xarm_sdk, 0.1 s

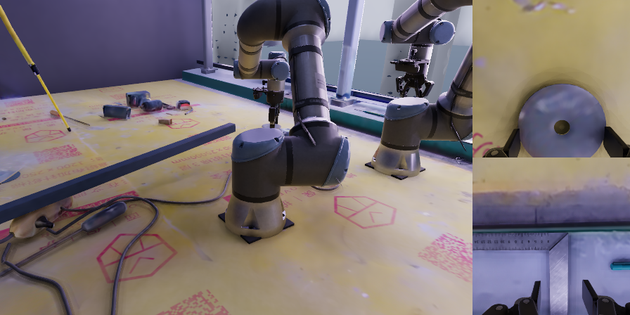R 155 -579 151, 0 0 -100, 100 6 0, 47. L 556 -221 7, 0 0 -100, 65 -76 0, 87. Camera -581 729 477, 77 -51 -39, -55 -84 0
right.set_servo_cartesian([154.7, -579.1, 151.1, 179.8, 0.0, 93.5])
right.set_gripper_position(458)
left.set_servo_cartesian([556.3, -220.9, 6.9, 180.0, -0.2, 40.8])
left.set_gripper_position(842)

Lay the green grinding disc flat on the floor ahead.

right.set_servo_cartesian([154.8, -579.3, 151.3, 179.8, 0.0, 93.5])
right.set_gripper_position(459)
left.set_servo_cartesian([556.0, -220.2, 2.6, 180.3, -0.3, 40.8])
left.set_gripper_position(850)
